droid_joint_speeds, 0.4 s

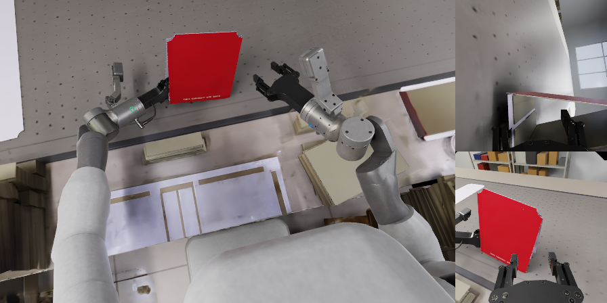R joints -4 21 -9 -123 20 39 6, 493 -123 232, 87 42 -26, 43 -90 -1, 48. L joints -46 19 39 -29 -88 46 -30, 624 96 56, 51 -81 -29, -2 -35 94, 72. Camera 128 52 840, 31 -7 -95, -22 -98 0

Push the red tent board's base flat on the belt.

[-0.25, 0.11, 0.25, -0.21, 0.10, -0.01, 0.09, 0.00, 0.03, 0.16, 0.01, -0.04, 0.01, 0.08, -0.12, 0.00]
